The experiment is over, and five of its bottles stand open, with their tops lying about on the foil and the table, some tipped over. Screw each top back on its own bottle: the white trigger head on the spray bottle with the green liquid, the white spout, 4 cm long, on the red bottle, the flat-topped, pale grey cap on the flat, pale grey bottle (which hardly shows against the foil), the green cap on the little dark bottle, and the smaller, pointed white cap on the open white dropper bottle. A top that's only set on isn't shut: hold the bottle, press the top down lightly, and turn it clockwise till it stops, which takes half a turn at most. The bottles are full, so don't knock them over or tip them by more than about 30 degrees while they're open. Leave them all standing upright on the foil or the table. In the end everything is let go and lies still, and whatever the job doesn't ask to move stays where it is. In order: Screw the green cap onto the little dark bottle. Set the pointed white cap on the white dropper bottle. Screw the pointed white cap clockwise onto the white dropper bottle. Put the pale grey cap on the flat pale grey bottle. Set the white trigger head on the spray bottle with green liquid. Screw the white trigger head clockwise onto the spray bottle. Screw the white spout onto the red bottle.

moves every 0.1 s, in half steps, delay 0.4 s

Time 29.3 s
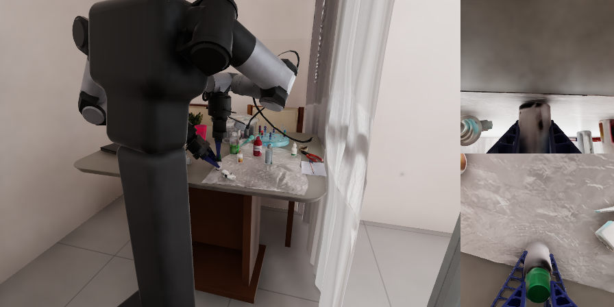C521 R490597503504600500501500400021e538523458 L491608503566575493511500599024e377547507

R500500500500508500490
hold
hold
R500500500500500500514 L500498500500500500514
R500500500500500500510 L500498500500500500514
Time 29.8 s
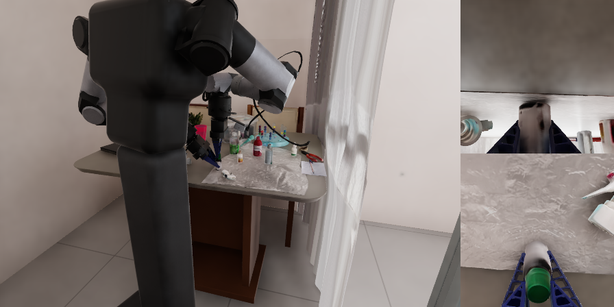C521 R490597503504600499483500401021e537524458 L491608503566575493511500599023e377547507

R501500503500500500507 L500498500500498500512
R499500502
L503496499
hold
hold
R500456500500492500516 L469470504500500500521
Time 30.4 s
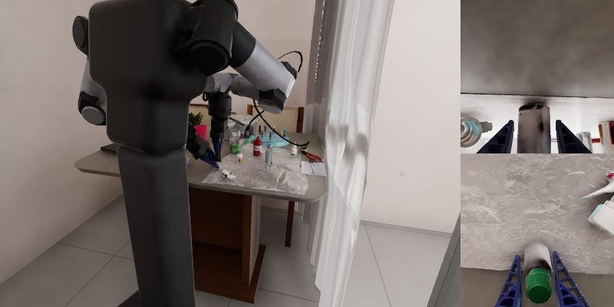C521 R490597503504600499483500401030e537524458 L490608503565575493510500599036e376547507

R500410500500486500516 L436440508500500500521
R502414507504502506519 L432438526487496506506
R501440504505522510512e535450497 L444446541477494511500
R501452498503530511506e539448490 L449448557479492514500
R504452501505528510500 L448450556476490515500
R500452500504528512500 L448450556476490515500
